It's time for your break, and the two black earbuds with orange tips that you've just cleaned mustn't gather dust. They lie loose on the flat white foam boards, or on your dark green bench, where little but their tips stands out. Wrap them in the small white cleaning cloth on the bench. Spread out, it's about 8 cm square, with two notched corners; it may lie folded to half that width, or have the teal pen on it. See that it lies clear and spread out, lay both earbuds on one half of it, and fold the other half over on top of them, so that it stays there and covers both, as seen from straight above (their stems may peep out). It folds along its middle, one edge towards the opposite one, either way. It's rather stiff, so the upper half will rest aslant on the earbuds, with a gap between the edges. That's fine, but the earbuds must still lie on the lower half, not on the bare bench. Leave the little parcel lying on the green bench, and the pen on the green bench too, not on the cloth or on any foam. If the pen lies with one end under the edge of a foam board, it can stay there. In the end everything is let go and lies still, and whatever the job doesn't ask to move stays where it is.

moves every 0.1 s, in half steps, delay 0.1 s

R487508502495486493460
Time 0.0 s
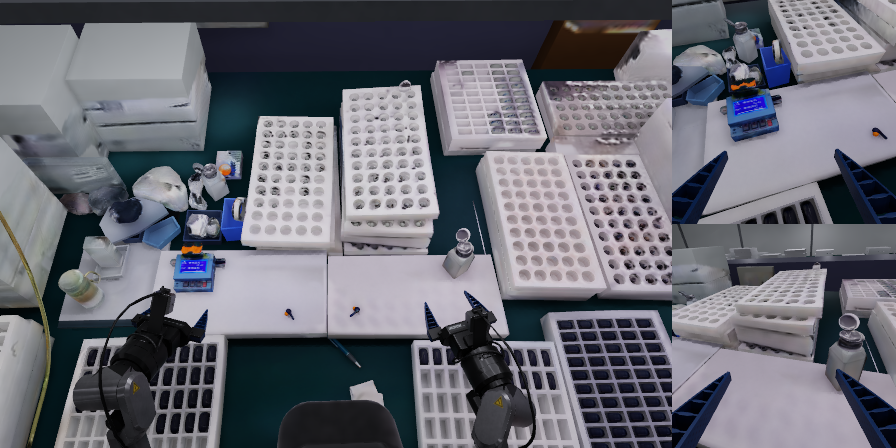C560 R573776355471526592595502530101e572770231 L416776347518557580598500478101e420770240

R476516503490472485460
R472516506487468482460
R469516507486468484466e571474537
R469514507488468485478e566472541
R472518506487468482492
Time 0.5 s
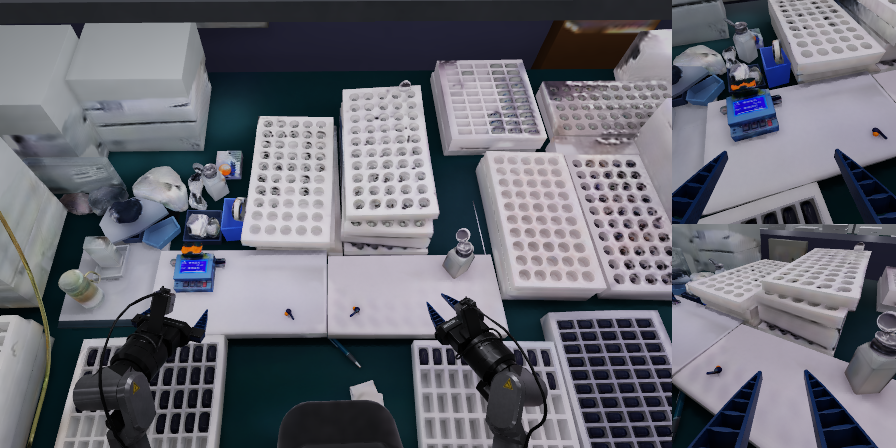C560 R567780355454540579585495552037e584766238 L416776347518557580598500478101e420770240

R472518506487468482500
R469514507489466483500
R469514507488468485500
R471514508488468485500
R471514508489466483500
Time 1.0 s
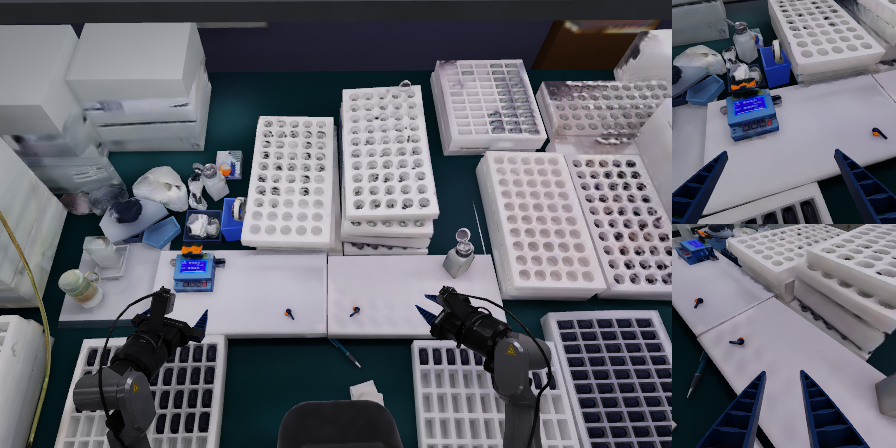C560 R560786355440557557565492576033e595759252 L416776347518557580598500478101e420770240

R471514508487468482500e532450569
R471514508486468484500e529446569
R475518505487468482500
R472516506489468483500
R471512508489468483500
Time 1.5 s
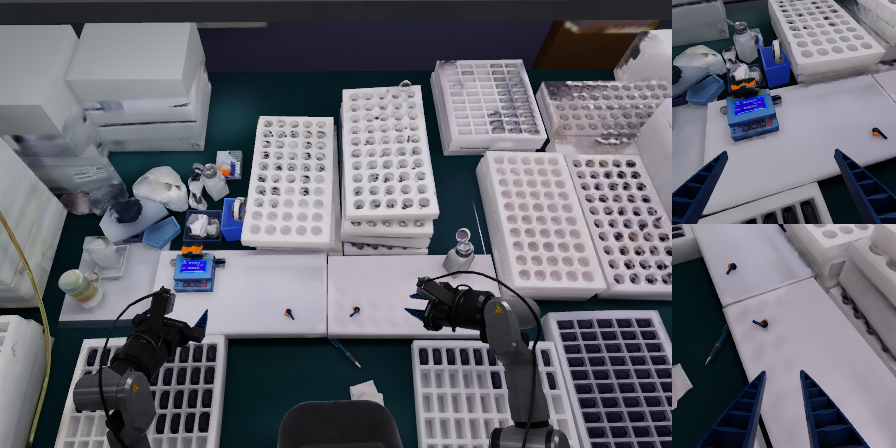C560 R553791356437572530538494592033e599748270 L416776347518557580598500478101e420770240

R473512508488468485500e486442578
R470512509488468485500e479438579
R477516509496470478500
R470514509506468480500
R465516507509466482500
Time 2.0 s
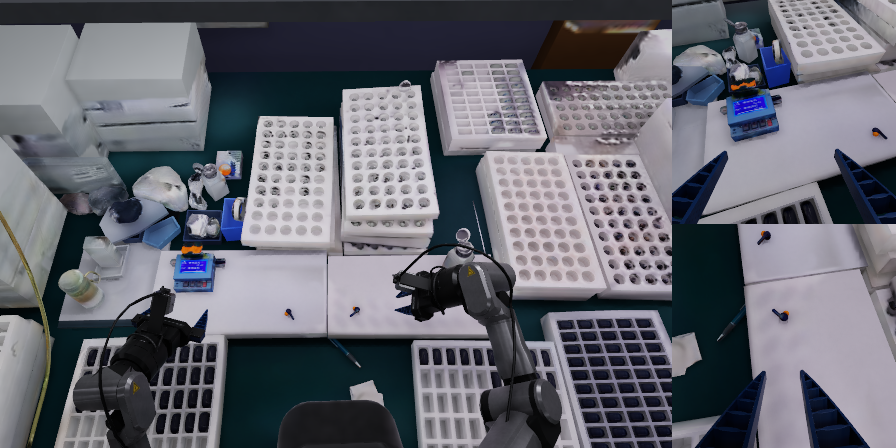C560 R546795357445583507509498600033e593737288 L416776347518557580598500478101e420770240

R468518506507468481500e478472534
R468516506510468481500e478468534
R477518506511468479500
R472518506510468481500
R466518505507468481500
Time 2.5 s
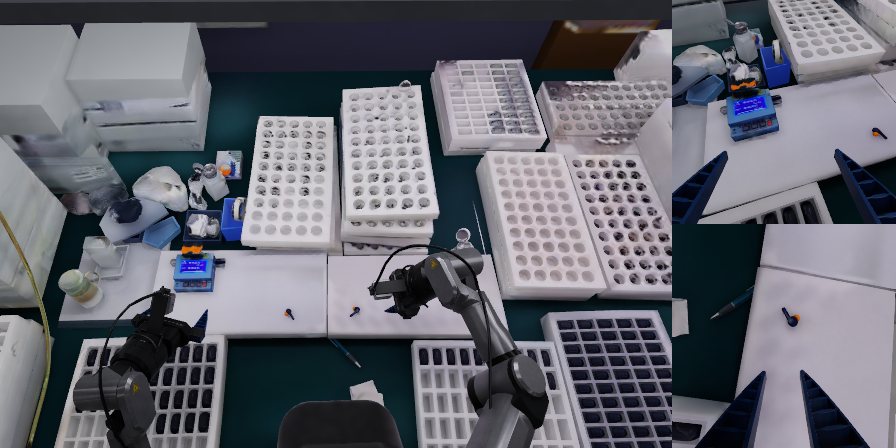C560 R539801359459591500478490597033e586733296 L416776347518557580598500478101e420770240

R468516506508468480500e465474529
R468516506510468481500e467472528
R474516507511466479500
R472518506510468481500
R466518505509468482500
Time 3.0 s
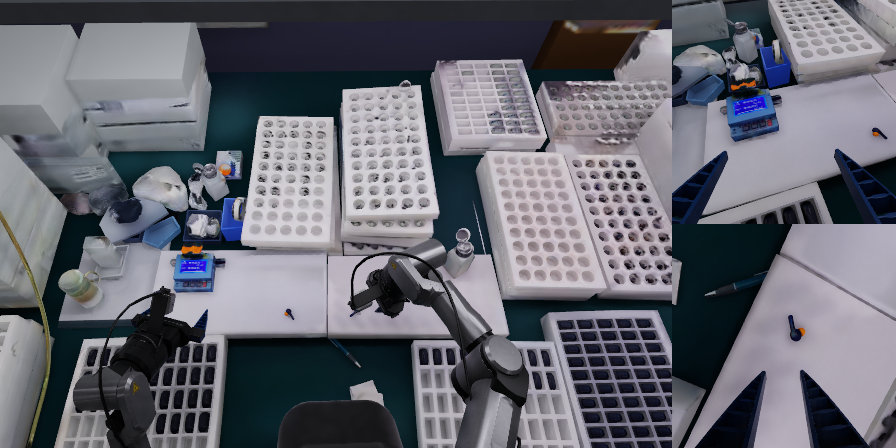C560 R532806360477597499449489585033e576729302 L416776347518557580598500478101e420770240

R470516505507470481500
R479508505506482489500e472480515
R483506502505484491500e480480512
R495508506507482486500
R485508503506484489500
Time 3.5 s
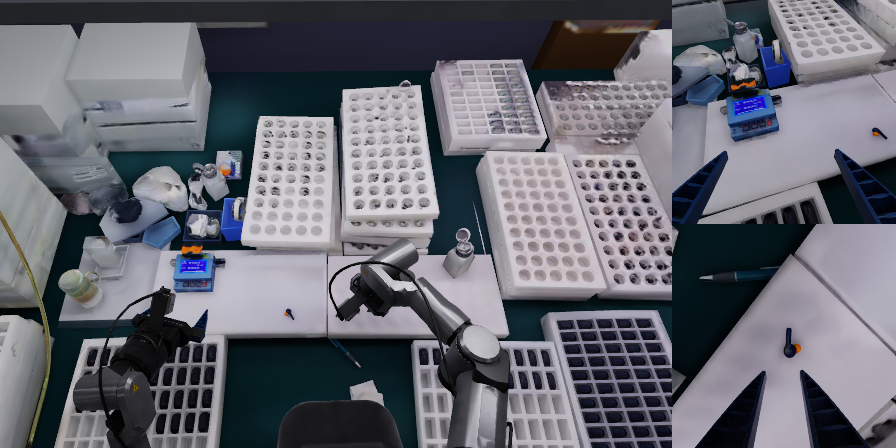C560 R526809361489599501431491572033e568726305 L416776347518557580598500478101e420770240

R486506502504486493500
R489506503505484491500
R487506502506482489500e477486509
R485506503506482489500e476484508
R493504505506484489500
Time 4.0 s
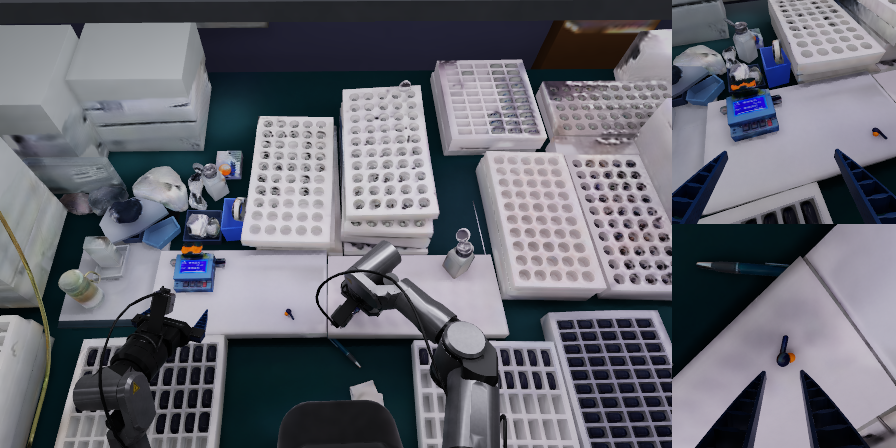C560 R523811362497600505421495561033e563725306 L416776347518557580598500478101e420770240

R495502502503492495500
hold
hold
hold
R497504501
R496510500504500497500
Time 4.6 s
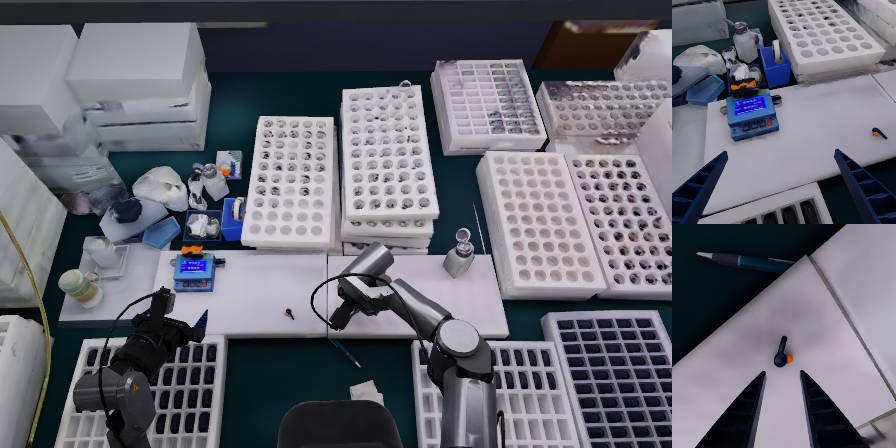C560 R522812362500600506418497557033e561725307 L416776347518557580598500478101e420770240

R498514499505502496500
R496516495504500497500
R497516496504500497500
R498516495
R498518495
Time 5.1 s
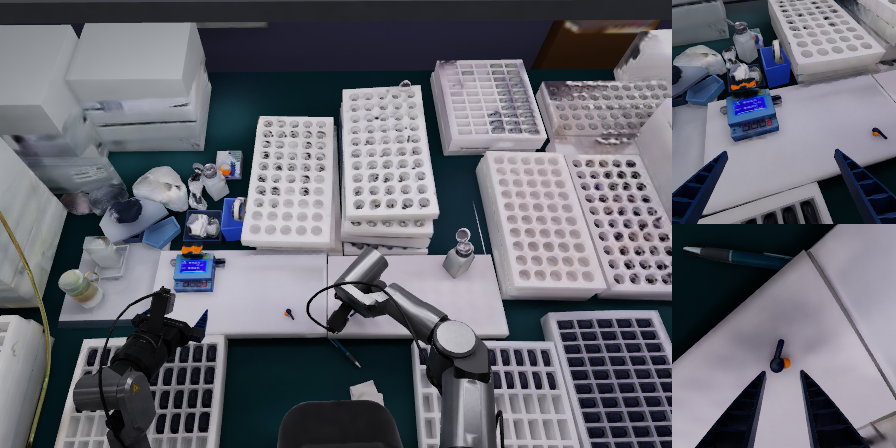C560 R522815363503599511418496557033e560726307 L416776347518557580598500478101e420770240

R499514497e496494503
R501514498e496494503
R505510503
R502510501
R501510498
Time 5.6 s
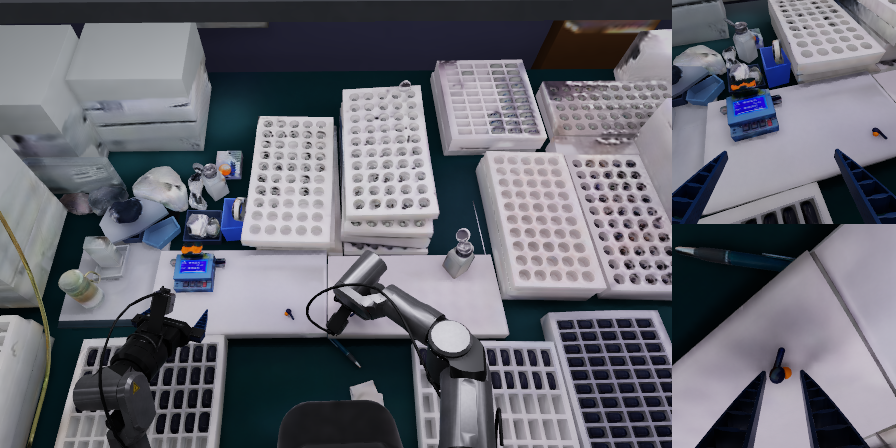C560 R522818362503599511418496557033e559726307 L416776347518557580598500478101e420770240

R501508498
R501508498
R501508498
R502508496
R501506498
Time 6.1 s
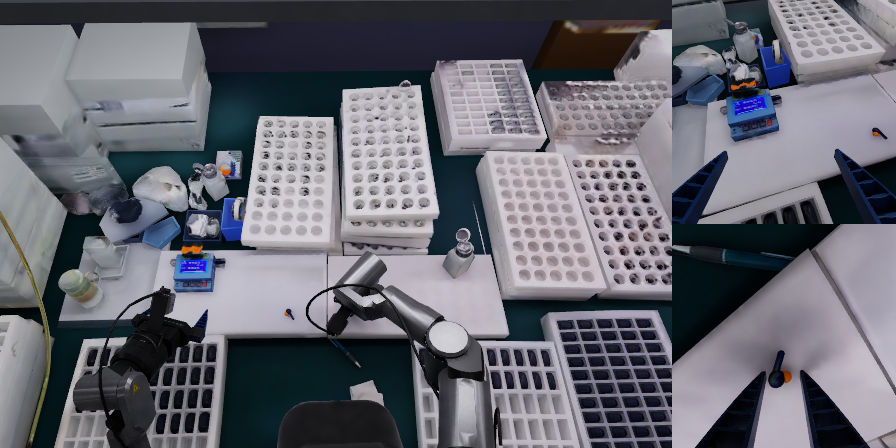C560 R522819362503599511418496557033e558726306 L416776347518557580598500478101e420770240

R502508496
R500500500
hold
hold
hold
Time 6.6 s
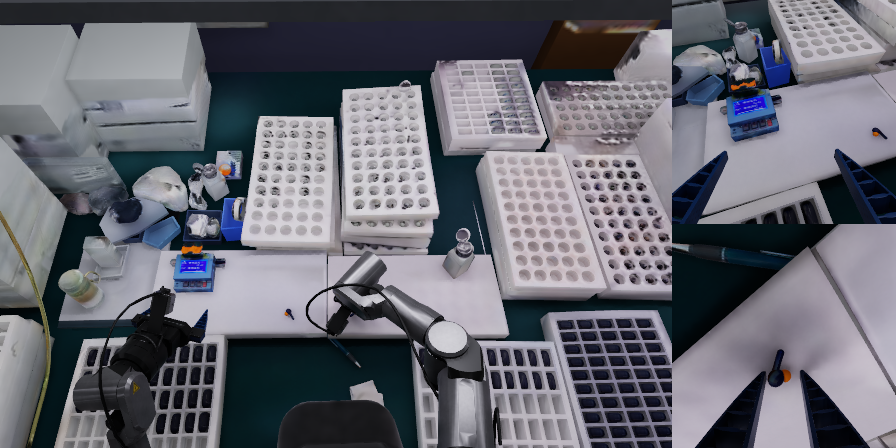C560 R522819363503599511418497557033e558726306 L416776347518557580598500478101e420770240

R501502498500500500480
R501502498500500500480
R500502500500500500490
R500502500500500500495
R500500500500500500495
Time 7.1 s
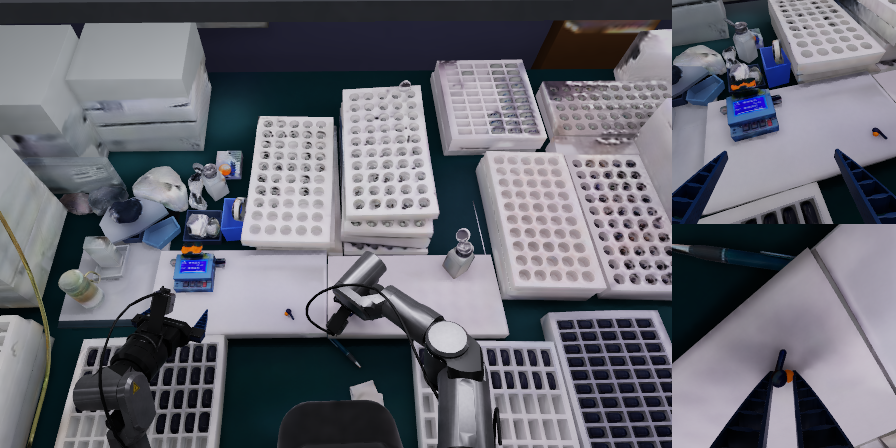C560 R522819363503599511418497557018e558726306 L416776347518557580598500478101e420770240

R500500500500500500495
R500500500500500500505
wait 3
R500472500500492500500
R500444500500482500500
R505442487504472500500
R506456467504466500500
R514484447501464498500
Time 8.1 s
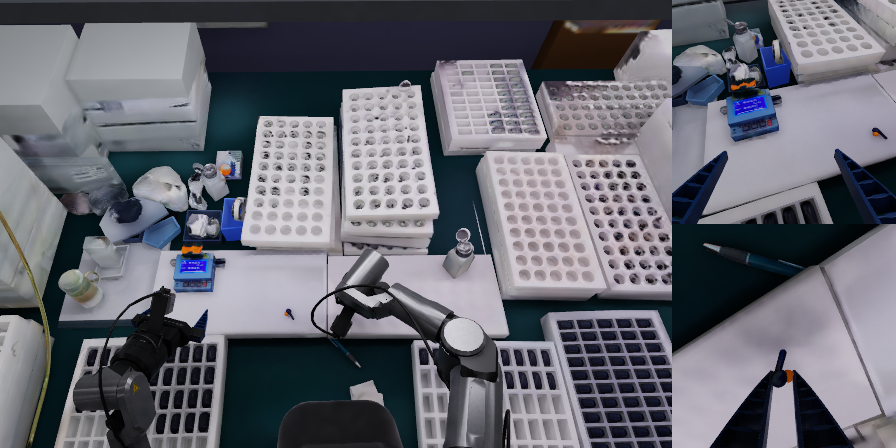C560 R521811360501599512410496543018e565722307 L416776347518557580598500478101e420770240

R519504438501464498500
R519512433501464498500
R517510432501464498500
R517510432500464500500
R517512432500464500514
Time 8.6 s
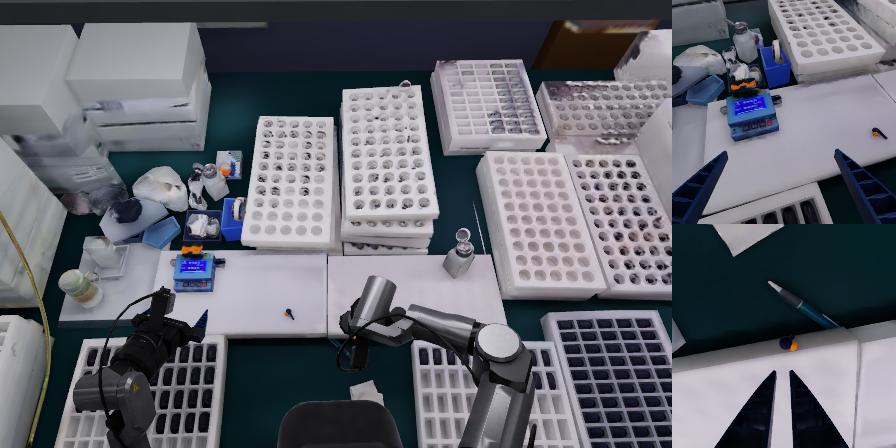C560 R524811343498599513401497511013e580720303 L416776347518557580598500478101e420770240

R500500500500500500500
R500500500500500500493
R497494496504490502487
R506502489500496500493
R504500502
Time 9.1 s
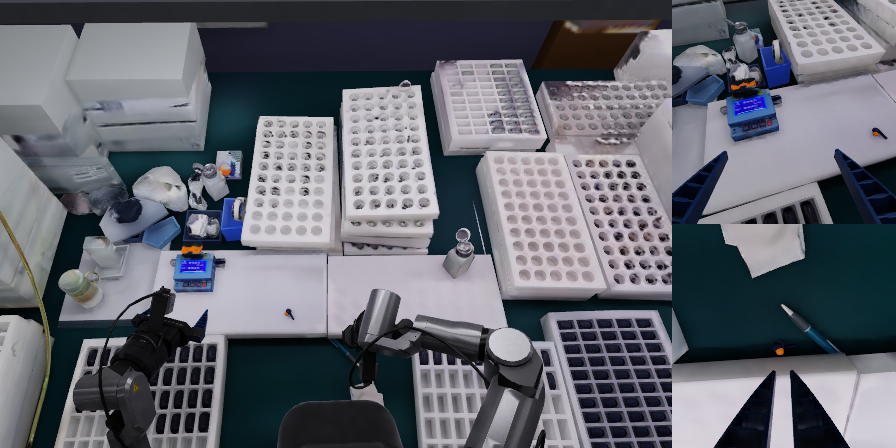C560 R525812338496599513400496500013e584720302 L416776347518557580598500478101e420770240

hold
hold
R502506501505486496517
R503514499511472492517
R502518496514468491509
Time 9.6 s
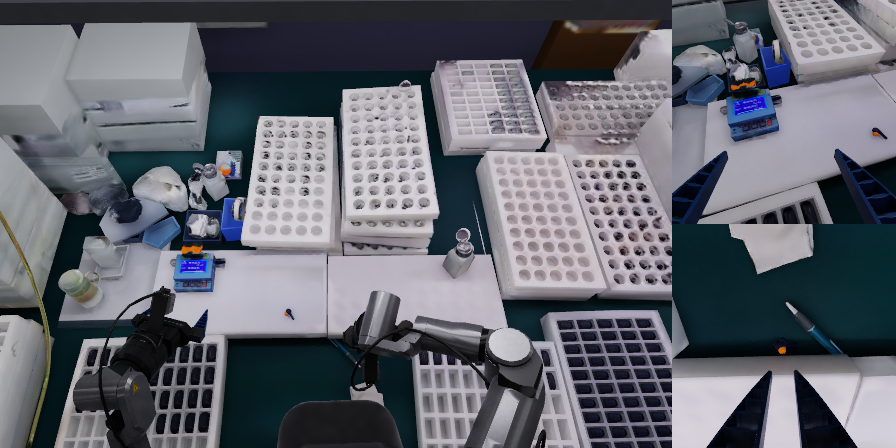C560 R526813338497599516400498493025e584720301 L416776347518557580598500478101e420770240

R501520494512468490500
R501520494512468490500
R498520495511468492500
R498522495508472493500
R499524497508476493500
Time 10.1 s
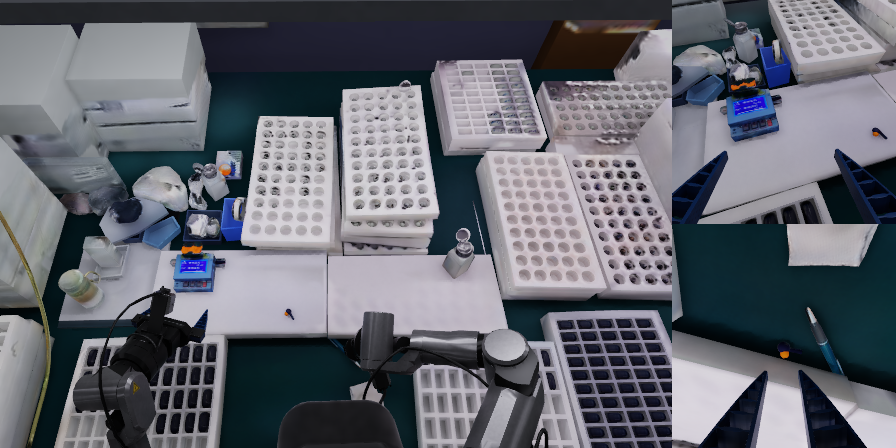C560 R527818338499596527407509465030e584721301 L416776347518557580598500478101e420770240

R498524499506486497500
R498522499
R499516502
R499512502
R499512502
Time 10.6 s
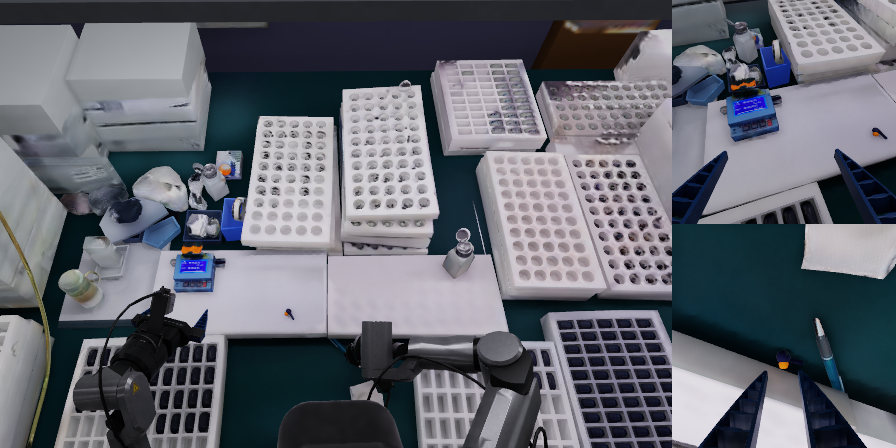C560 R526823339499595530410512458030e583724301 L416776347518557580598500478101e420770240

R498514504
R498514504
R499510502
R500504500
hold
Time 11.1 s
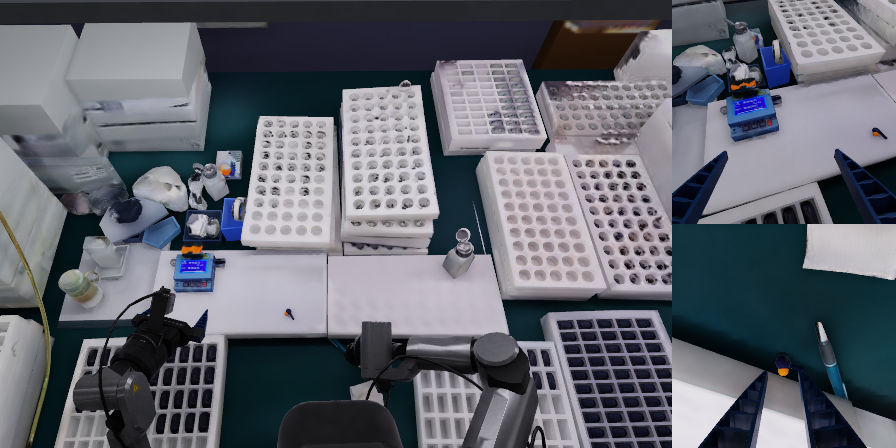C560 R526825339499595530410512458030e583725300 L416776347518557580598500478101e420770240

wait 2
R496506503
R495510504501498498500
R496512503
R496514503503498499500
R499508502
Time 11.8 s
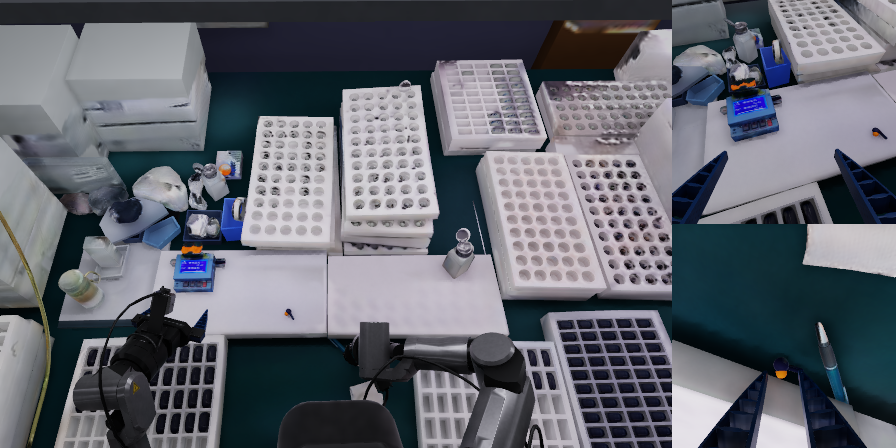C560 R526827340499595531411513457030e581727301 L416776347518557580598500478101e420770240

R500510500
R498512504
R499510502
R499508502
R500512504
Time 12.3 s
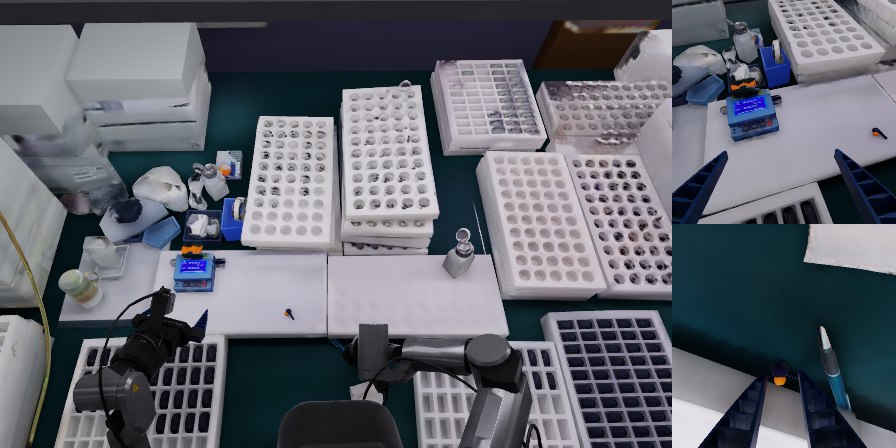C560 R526830341499595532411514457030e580728300 L416776347518557580598500478101e420770240

R499510502
R500506500
R500504500
R500504500
R500504500
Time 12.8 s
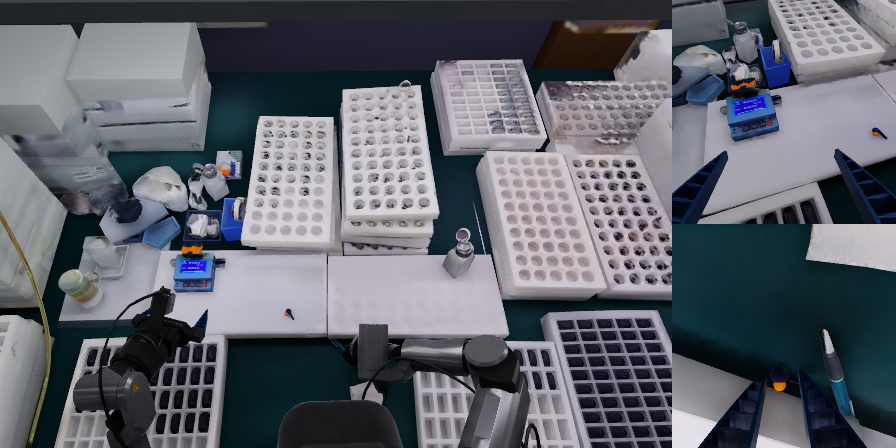C560 R526831341499595532411514457030e580729300 L416776347518557580598500478101e420770240

R498504499
R500506500
R500506500
R500500500
R500500500
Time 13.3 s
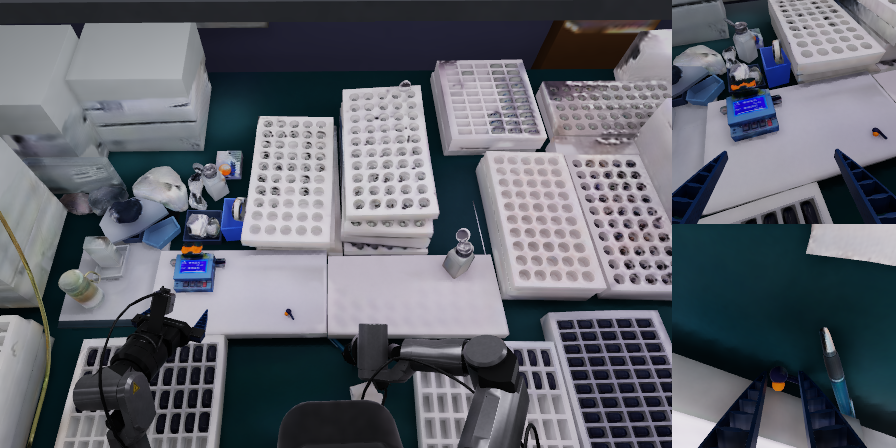C560 R525832342499595532411514457030e579729300 L416776347518557580598500478101e420770240

hold
hold
R500502500500500500489
R500502500500500500488
R501502498500500500485
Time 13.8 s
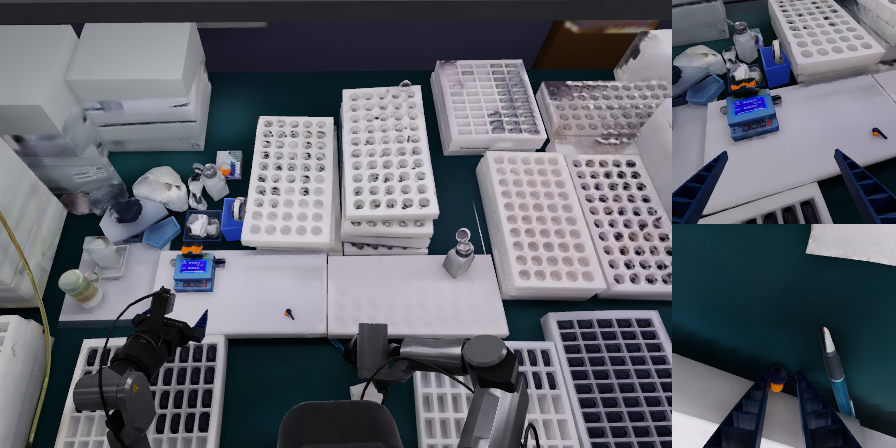C560 R525832342499595532411514457022e579729300 L416776347518557580598500478101e420770240

R500500500500500500491
R500500500500500500494
hold
hold
hold
R500500500500500500506
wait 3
R505496487500498500500
R510492476500494500500
